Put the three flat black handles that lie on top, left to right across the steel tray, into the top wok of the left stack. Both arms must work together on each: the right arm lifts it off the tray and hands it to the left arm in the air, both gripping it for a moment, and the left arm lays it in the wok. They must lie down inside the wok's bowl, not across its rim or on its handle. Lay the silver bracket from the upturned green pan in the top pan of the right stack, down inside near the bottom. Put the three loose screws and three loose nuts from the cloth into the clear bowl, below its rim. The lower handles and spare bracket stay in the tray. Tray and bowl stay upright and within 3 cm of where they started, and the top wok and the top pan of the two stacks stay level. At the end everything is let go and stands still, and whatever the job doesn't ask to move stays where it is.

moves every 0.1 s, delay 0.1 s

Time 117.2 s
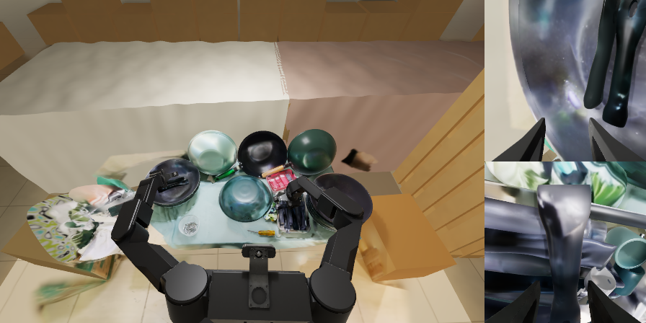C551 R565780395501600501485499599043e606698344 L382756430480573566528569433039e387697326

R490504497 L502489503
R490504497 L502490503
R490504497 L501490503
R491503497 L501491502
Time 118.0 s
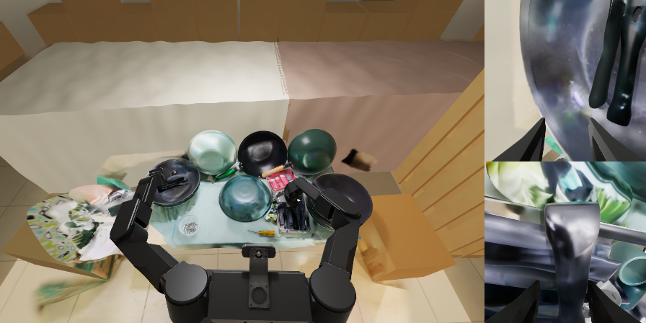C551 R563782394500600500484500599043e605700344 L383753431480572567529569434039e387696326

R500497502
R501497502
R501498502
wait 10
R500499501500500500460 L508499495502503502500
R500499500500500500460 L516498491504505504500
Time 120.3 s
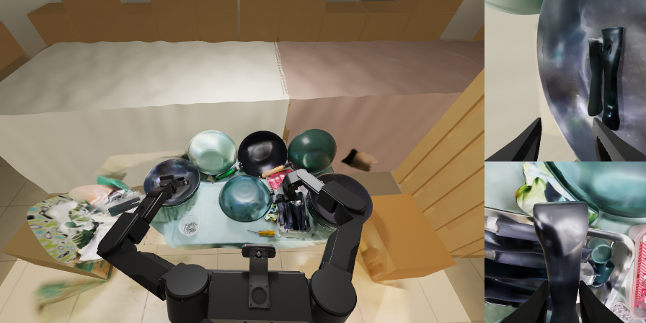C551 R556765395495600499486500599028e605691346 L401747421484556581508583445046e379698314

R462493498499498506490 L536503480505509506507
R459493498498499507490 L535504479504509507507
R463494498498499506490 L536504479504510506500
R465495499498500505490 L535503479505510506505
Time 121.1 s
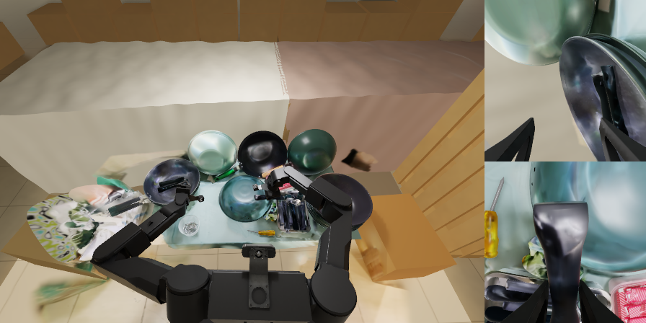C551 R531758396480598496487501599028e594692351 L424744406494537593481591463060e377701308

R463504492496500507490 L536499482505509505500
R464504493496500507490 L538502480505510505505
R463502493495500507490 L537504479505509506500
R463503493495501507490 L538505479504509505505
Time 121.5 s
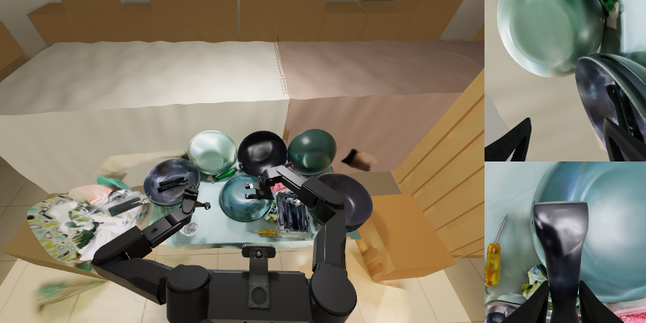C551 R518757396471596494487502599028e588694353 L435741400500526597469592475066e377703307

R464504494496501507490 L540503480504510505500
R464503493496501507490 L539504479504510505506
R464503493495501507490 L538503479505510504500
R464500492496500506490 L538504479502506502500
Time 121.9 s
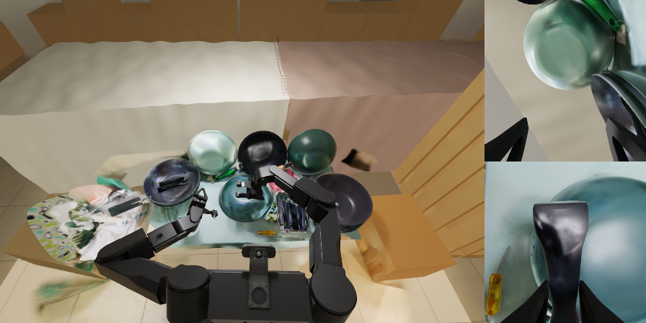C551 R505755396463593493489504599028e580695355 L447739393509517598459591488072e379705309

R464499492496501505490 L537504479498503500500
R465496491496500504490e477511501 L543503485498504498500
R466495492497500502490e476509501 L542503491499503498500e519527518
R466495491497500502490 L535506505500502498495e521525519
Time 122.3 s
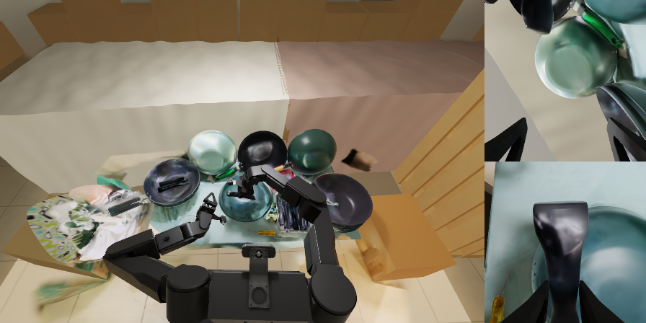C551 R492752396459591491489505599028e572696357 L459739386511517598456589489073e383711313

R472496491 L525507513500502498495
R478495494 L513509517
R487498496 L504506514
R494498498 L505503512501499500495
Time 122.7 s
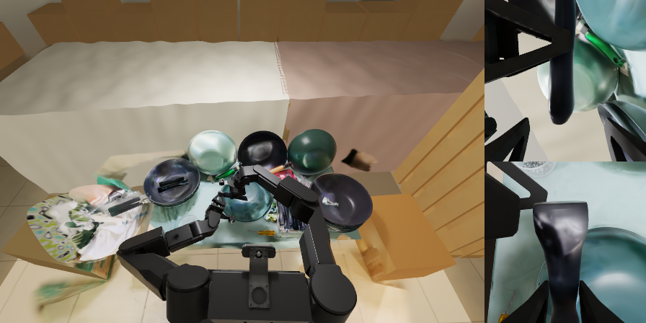C551 R483750393458590489489507599028e565696358 L468742389514518597458590489068e389717318

R497498499 L506504512501500500495
R497498499 L506505513
R497498499 L504503512
R497498499 L504504510
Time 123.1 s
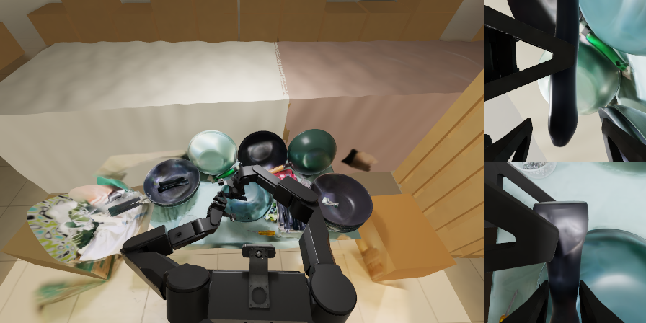C551 R483750393458590489489507599028e565696358 L470743392514518597459590489063e391718320

R497499499 L506503510
R497499499 L506504510
R498499499 L505503509
L503503506500499501492
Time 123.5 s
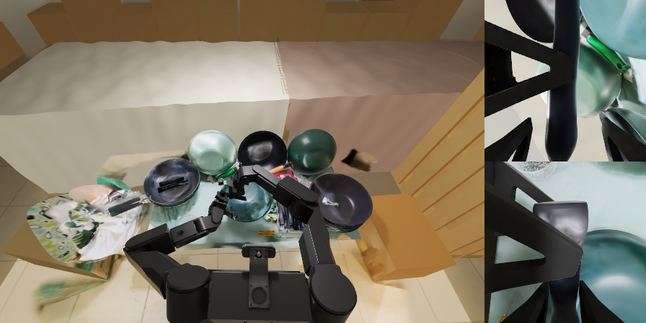C551 R482750393458590489489507599028e565696358 L471744395514518597459590489063e392719322

L503502504500500501492
L503501503
L502501503
L501502503
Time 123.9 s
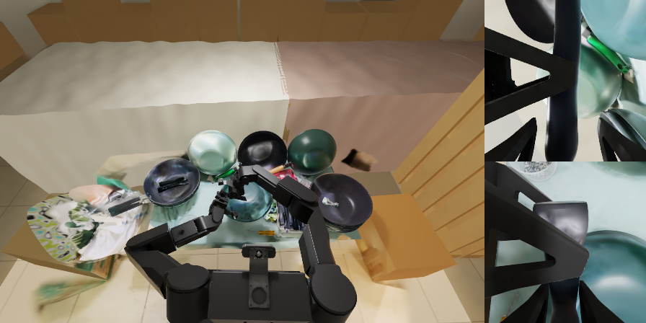C551 R482750393458590489489507599028e565696358 L472744395513518597459590489055e393720323

L502502503
L502501502500500500485
L502500501501500500485
L500500501501500500494
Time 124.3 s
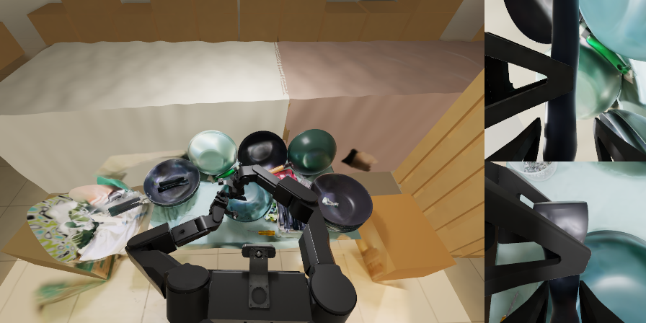C551 R482750393458590489489507599028e565696358 L472744396513518597458590489043e393720323

hold
hold
hold
L500500500500500500460
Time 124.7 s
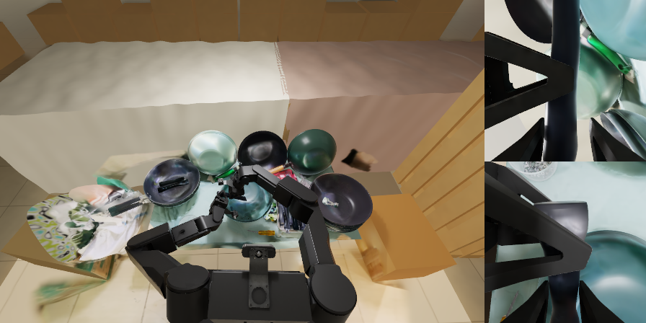C551 R482750393458590489489507599028e565696358 L472744396513517598458590490040e394720323

L500500500500500500460
L500502500499500501475
L499503499499500501479
L499503499499499501480
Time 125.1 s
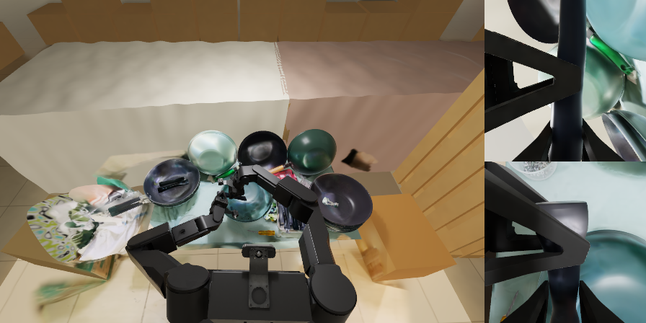C551 R482750393458590489489507599028e565696358 L472743396514517598459591490021e394720323

L499503499499499500480
hold
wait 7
R500501500500500500521
R500501500500500500521
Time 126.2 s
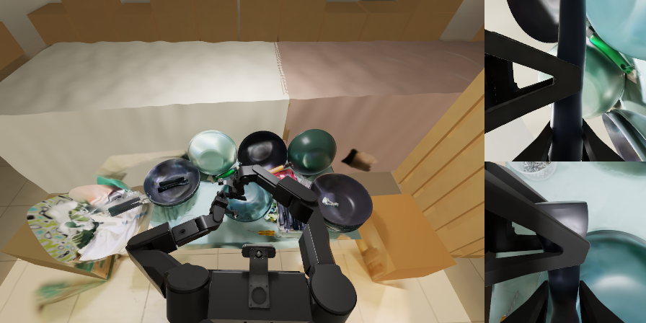C551 R482750393458590489489507599028e565696358 L472743396513517598458590490021e394720323

R500501500500500500519
L502493501
L502491501
L502493501
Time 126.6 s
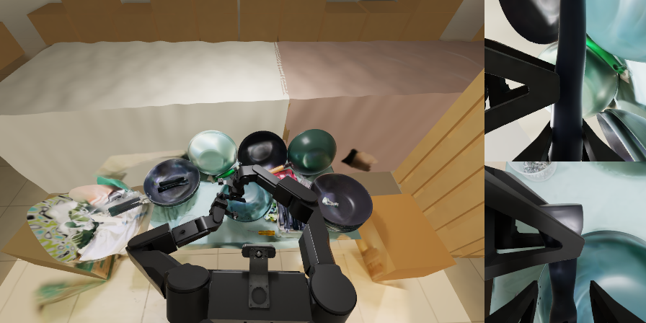C551 R482750393457590489489507599047e565696358 L472746396512519597458590488021e394720323

L501494502
R504495501 L491494500
R506488502 L481495499
R510480504 L467497499
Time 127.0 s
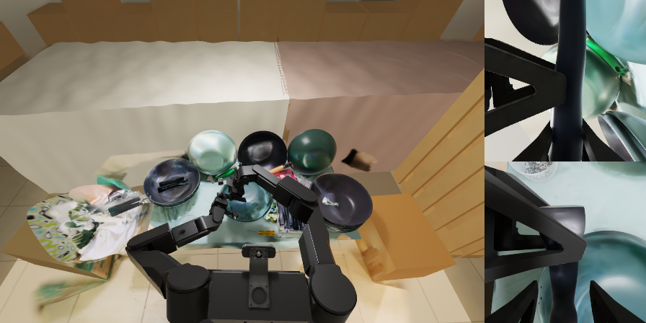C551 R482749393458590488489508599047e565696358 L471745396514518597459590489021e393719322

R514473507 L461499499
R513480507 L461503501495496498490
R510491505 L461508504489493496490
R507497500 L464505508487492494490
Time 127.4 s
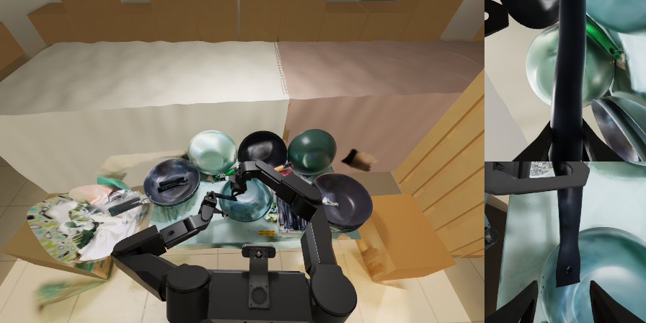C551 R485742394457590489489507599047e568693358 L458745396512523597462591483021e385713316

R508498500 L460503511487490494490
R510498501 L459498515489490494490
R511497502e510491500 L459496517490490494490
R510497501e510490500 L458498516489490495490
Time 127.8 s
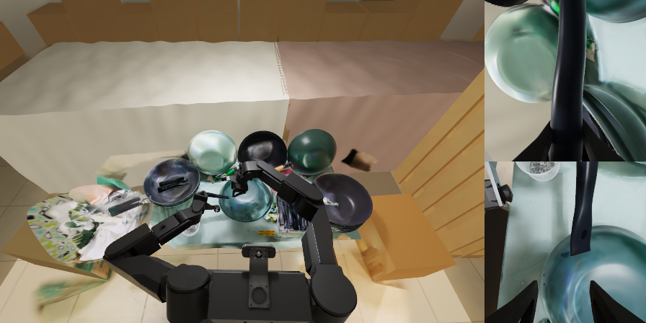C551 R486741394456589488489508599047e569692358 L445748400505543590474588460021e381708312

R512497503 L457500515488490494490
R510497502 L456498516489489494490e496492496
R510498501 L455498516489489494490e497494498
R511497501 L457499516489489493490
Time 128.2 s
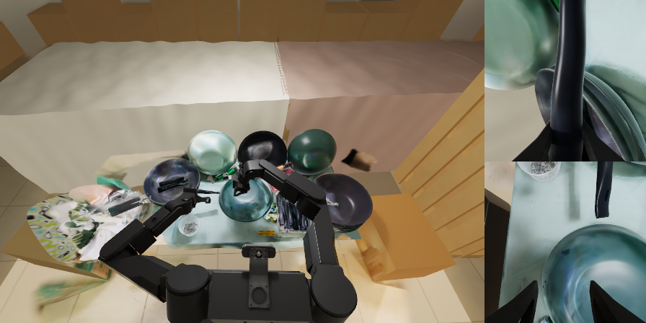C551 R488740394456589488489508599047e572690358 L432750404500560580488579440021e379703312

R511497501 L456498516488489494490
R511497502 L456498516488489494490
R510496501 L457498516489489493490
R510496502 L458500515488489493490
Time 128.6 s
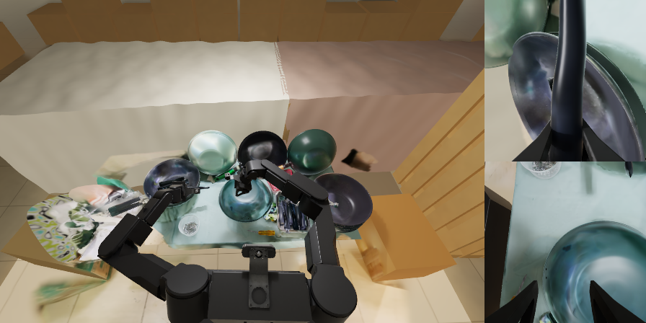C551 R491739393456589488489508599047e574690357 L417750409497575566503566425021e380700313

R510496502 L461502516487489492490
R510496502e509490499 L463503517487489491490
R511496501e509490499 L461506515487488492490
R512497502 L463511512486488492490
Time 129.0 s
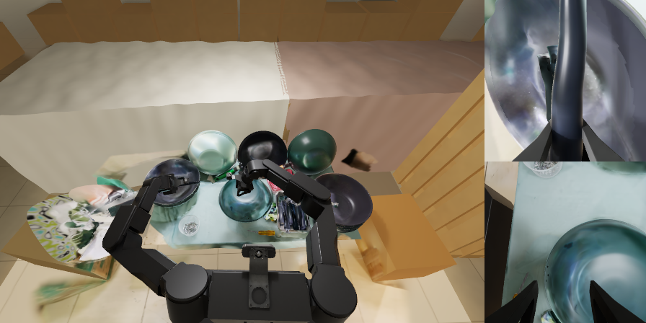C551 R493739393456589488489508599047e576689357 L403751414498586550518550415021e383697320

R511497501 L467516509486488492490
R510498501 L470522509492491496490
R510498501 L471528508497495499490
R510497501 L479532501497497500490
